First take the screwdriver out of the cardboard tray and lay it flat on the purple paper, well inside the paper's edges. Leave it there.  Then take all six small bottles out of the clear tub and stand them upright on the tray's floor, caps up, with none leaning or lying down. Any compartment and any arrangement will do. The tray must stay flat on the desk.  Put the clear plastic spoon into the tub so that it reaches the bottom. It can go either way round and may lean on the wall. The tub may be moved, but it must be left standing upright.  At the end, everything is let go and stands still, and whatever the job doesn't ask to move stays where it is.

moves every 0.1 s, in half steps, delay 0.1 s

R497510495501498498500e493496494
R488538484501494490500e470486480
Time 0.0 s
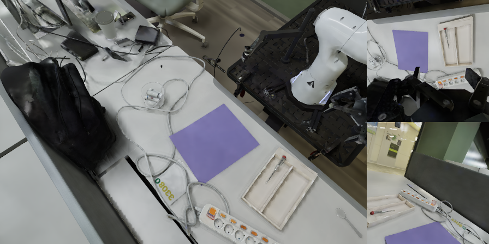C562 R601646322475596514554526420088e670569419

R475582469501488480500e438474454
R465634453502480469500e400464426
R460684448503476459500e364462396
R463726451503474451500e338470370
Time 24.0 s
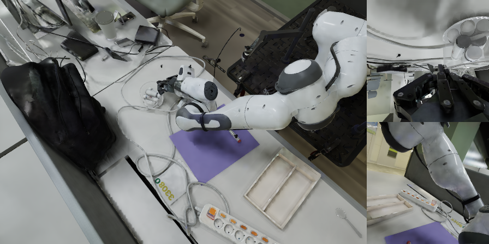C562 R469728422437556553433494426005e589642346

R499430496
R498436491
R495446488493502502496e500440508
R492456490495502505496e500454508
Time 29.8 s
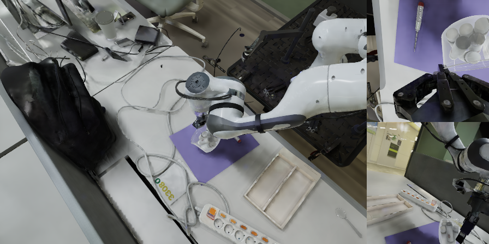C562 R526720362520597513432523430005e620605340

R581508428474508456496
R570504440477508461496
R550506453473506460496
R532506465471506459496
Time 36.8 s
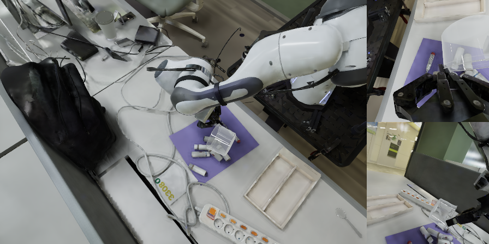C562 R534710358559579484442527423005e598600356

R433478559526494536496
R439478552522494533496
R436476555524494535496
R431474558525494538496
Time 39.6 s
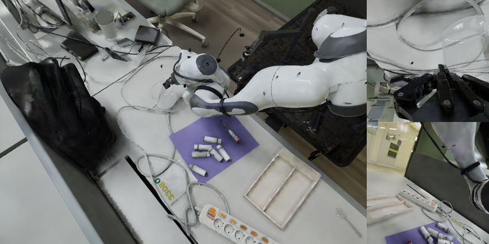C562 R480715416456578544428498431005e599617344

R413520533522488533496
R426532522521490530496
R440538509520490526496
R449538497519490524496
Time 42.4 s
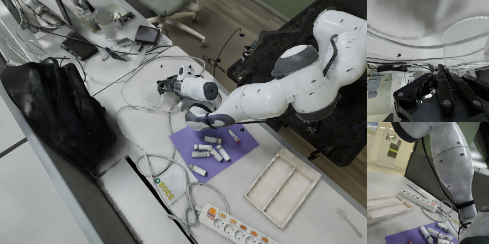C562 R468728422436556553433494426004e585635350

R501512496
R503512497
R503512497
R504508499
R506506502500500500496
R506506502500502500526
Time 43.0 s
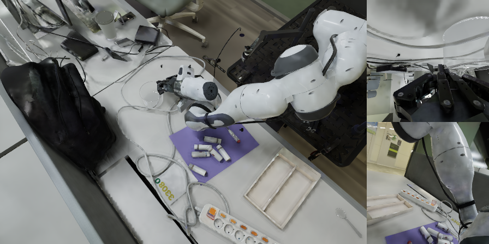C562 R468728422436556553433494426004e584635350

R506506502498502499526
R504506501498502499524e497496503
R501498502499500502515
R497464503499500502506
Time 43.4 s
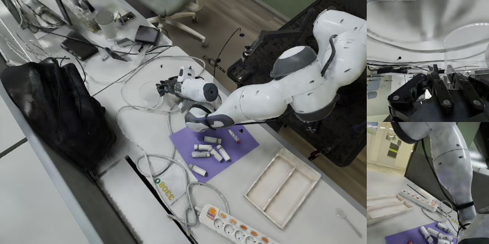C562 R469731421437557552433494426031e584636351

R497432505e514456495
R499396504e531436483
R505374497
R518378494
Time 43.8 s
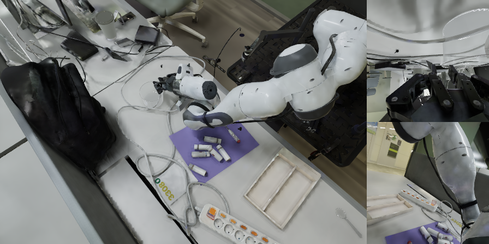C562 R465721423435554553434494425031e585633350

R527390493495504497500
R553428473490498489500
R574460454488490484500
R591482437485484479500
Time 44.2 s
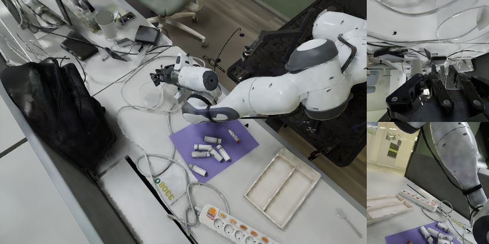C562 R467709420435555552435494425031e590624348

R578484448486486484500
R577478442484484483500
R579476438484482481500
R587480430484480481500
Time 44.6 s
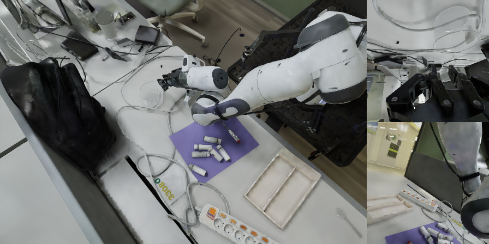C562 R475710412436563544440494421031e593610353

R575482445488484484500
R579488444486484484500
R581492443486482484500e534402565
R590498435486480482500
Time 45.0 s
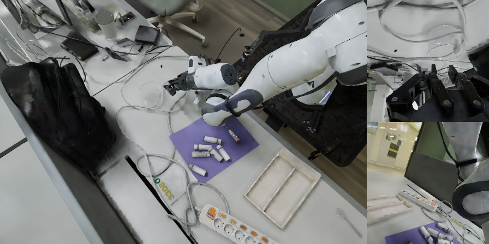C562 R483710403438569536445494417031e597599358

R575494452489484487500
R577494450489482487500
R580500447488482484500
R588506443488480482500
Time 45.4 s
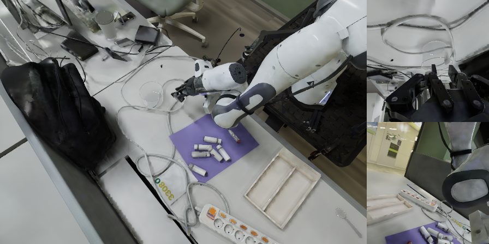C562 R491712394440575527451493413031e600591363

R573500457489484487500
R576504454489482487500
R579508451488482484500
R587514446488482484500
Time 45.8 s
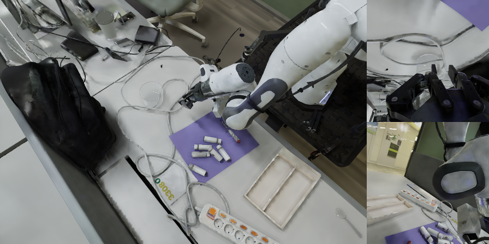C562 R499714386443580519458492409031e602586368

R573506459489486489500
R576510456489486487500
R579512453489486487500
R587518444487484486500
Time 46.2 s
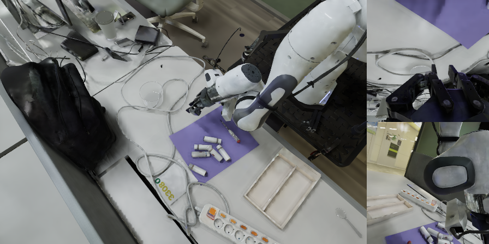C562 R506717378447584511465491407031e603583372

R573512457489488489500
R575514460489490487500
R577514460489488487500
R581520451487486486500
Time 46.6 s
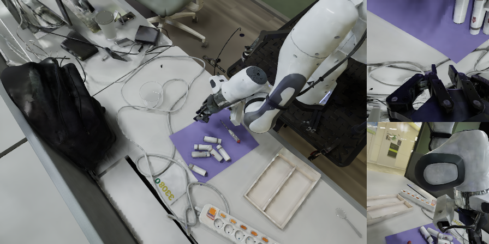C562 R514721369451587504471488405031e603581375

R574516462489490487500
R567512472492492490500
R560508477494494492500
R558508476494494492500
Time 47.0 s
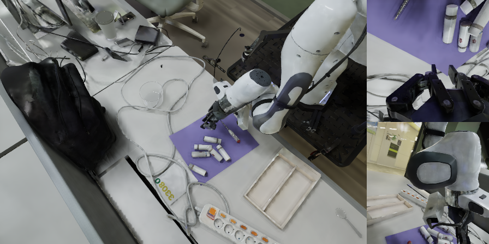C562 R521725363455590498476486404031e602580378

R555508481494494492500
R549506488494496492500
R545502495495496495500
R542500497495498495500
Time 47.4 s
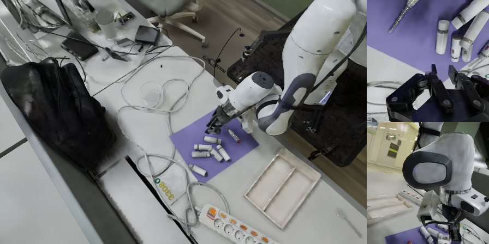C562 R524727358458591494479484404031e601580379

R540500496497498495500
R540500496
R541500494497498495500
R537500500
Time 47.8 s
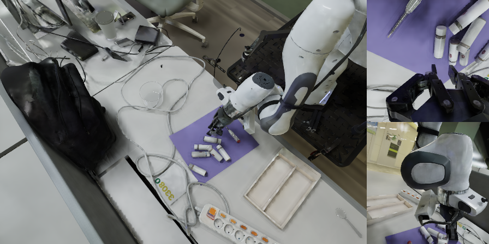C562 R526727357460591493480483403031e601580380

R534498503
R530498510
R528496510
R528496510
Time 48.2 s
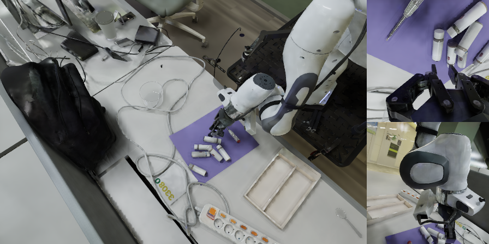C562 R527728356460591492481483403031e601580380

R527496509
R525494509
R517494507
R509494504
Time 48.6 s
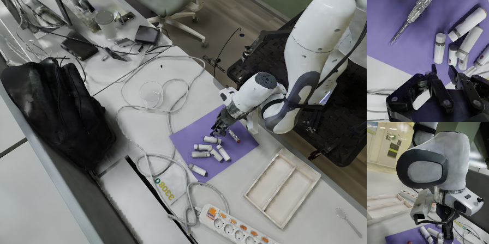C562 R530728357461592492480483403031e602579381

R502496501
hold
R496502499
R496504499
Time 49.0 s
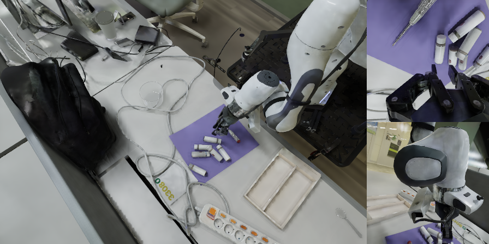C562 R531727357461592492480483404031e603578381

R496504499
R496504499
R496504499
R496504499
R496504499
R496504499
R497504497
R497504497
R497504497
R496504499
R498504499
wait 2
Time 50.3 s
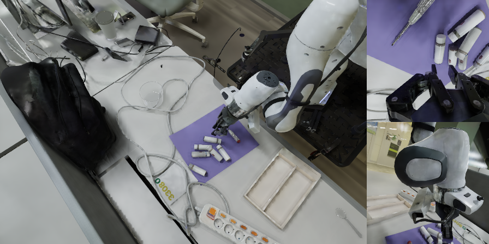C562 R531727357461592492480483404031e603579381

hold
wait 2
R506528493499498502506
R512556487499498502506
R514574485
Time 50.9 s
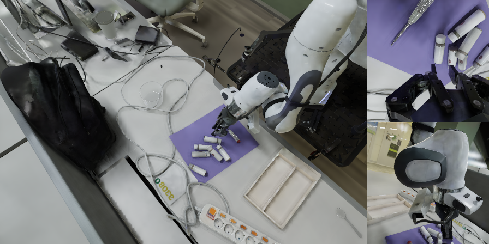C562 R531729356460591491482482403037e600581380

R511566490
R502546492
R491528494
R487518494
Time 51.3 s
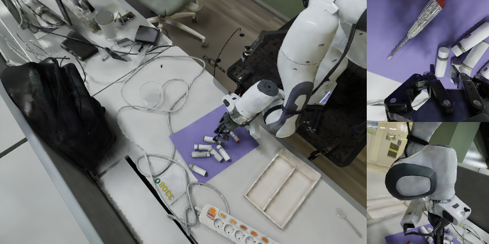C562 R533737355461592492482483403037e594586378

R486516496
R488518497
R490518497
R492518498
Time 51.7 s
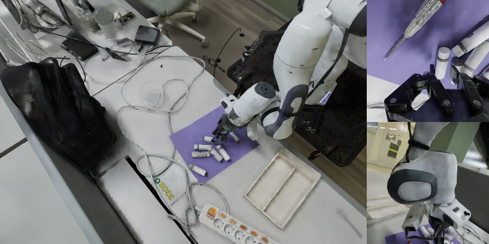C562 R531740355461591491482483403037e592589377

R493518496
R493516496
R495514497
R494510498
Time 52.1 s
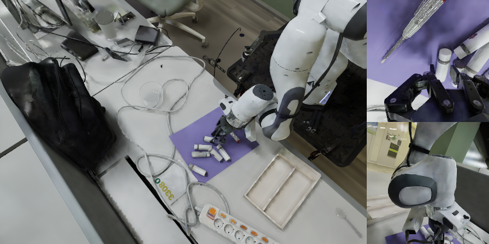C562 R530742354461591491482483403037e590591376

R496506499e500506492
Re502502492
hold
hold
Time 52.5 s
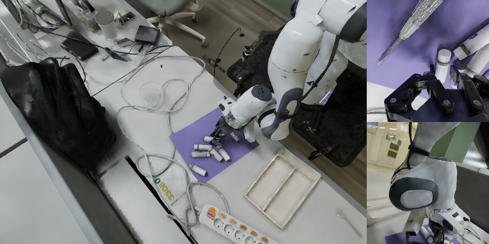C562 R529743354461591490482482403037e589592376

hold
hold
R504500501502500501464
R504500501502500501464
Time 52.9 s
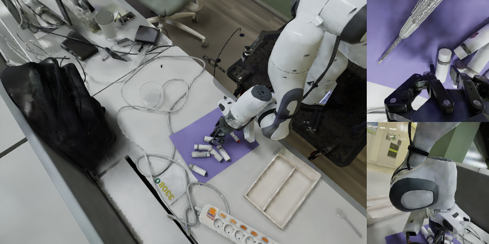C562 R529743354460591491481482403033e589592375

R503500503500500500467
R503500503500500500476
R503500505500500500478
R503500505500500500478
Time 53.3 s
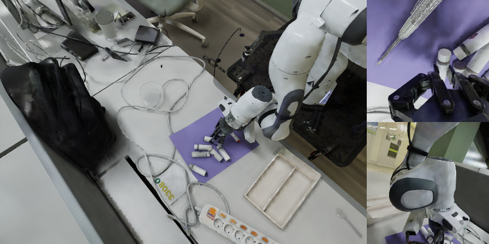C562 R529743354460591491481482403023e590592375

R503500505500500500478
R503500505
R503500503
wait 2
R501484504
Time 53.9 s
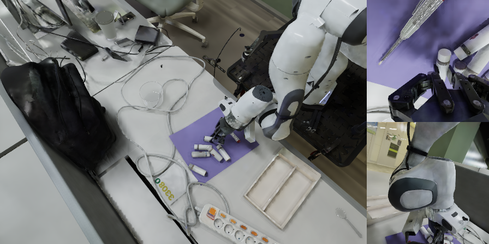C562 R530743354460591491481483403023e590591375

R500468506
R500434506
R501402502
R502410499
R507428496
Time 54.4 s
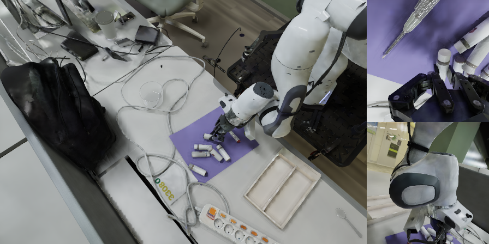C562 R528736356459591491481482404023e593588377

R512454495
R511474497
R509484498
R505488497
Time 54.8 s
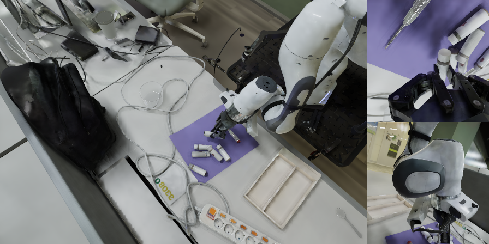C562 R529732356459591491481482404023e598583379

R503486495
R501488496
R499490498
R498496501
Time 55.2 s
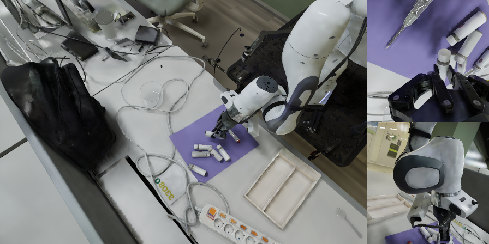C562 R530730355460591491482482403023e600582378

hold
R499504502
R502504501
hold
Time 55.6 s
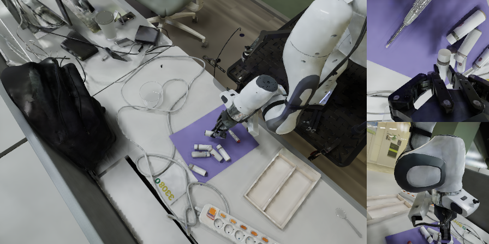C562 R530730355460591491481482403023e600581379

hold
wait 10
R522492489496502484490
R543482478492502469490
R562468471487504455490
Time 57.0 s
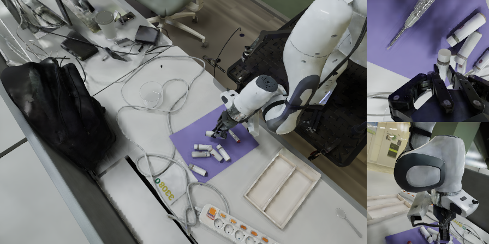C562 R533732354466593491481484403023e602580380

R565450466484506452490
R566438470484506450490
R569438473484508450490
R574444472485506448490
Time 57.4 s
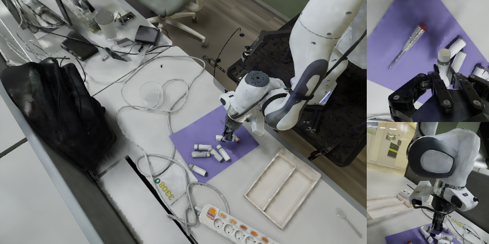C562 R543727349490598485474482405023e607574387

R577452469485506448490
R579460467485504448490
R579466467484504450490
R582472466484504450490
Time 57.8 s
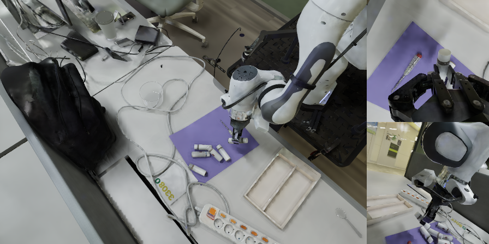C562 R556722343516596477467484407023e612571391

R582476464485504448490
R584480462485504448490
R583484462484504450490
R555492471487504461490
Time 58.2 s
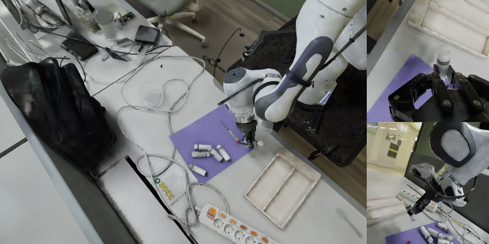C562 R571719337539587470461486409023e612571391

R555498471487504461490
R563500467488504458490
R549502472491504464490
R554502469489504462490
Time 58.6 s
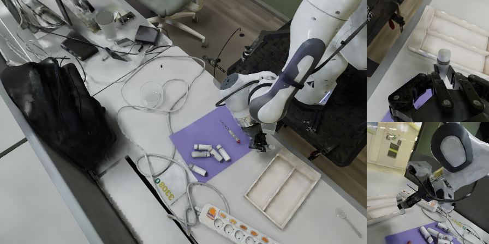C562 R581719333554577466458489410023e608573390

R561500466488506458490
R548498474489504464490
R553500471487504461490
R561500466487506457490e444538483
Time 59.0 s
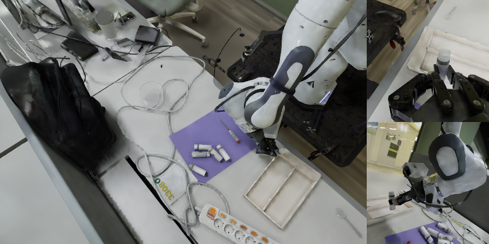C562 R591719329565565462455493411022e603576389

R547498471489504464490e454534486
R546520473489504462490
R544540474490504460490
R532538482492504467490
